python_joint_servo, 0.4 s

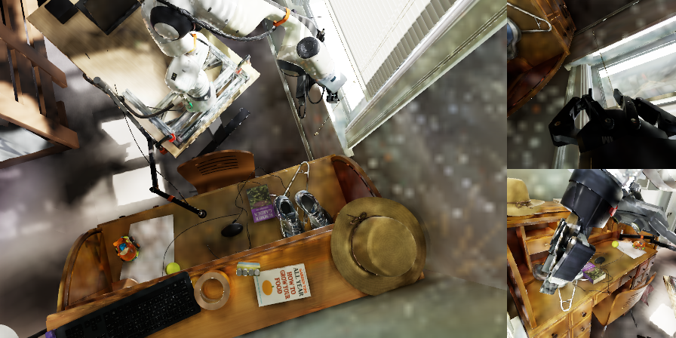R joints 22 -8 11 -135 16 156 -17, 504 328 550, 37 34 -86, -59 80 6, 55. Camera 615 -272 1642, -13 13 -98, 72 69 0
arm.servo_j([0.377, -0.138, 0.192, -2.359, 0.271, 2.730, -0.289])
arm.gripper.move(0.055)

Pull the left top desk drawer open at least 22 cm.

arm.servo_j([0.290, -0.075, 0.212, -2.379, 0.068, 2.642, -0.013])
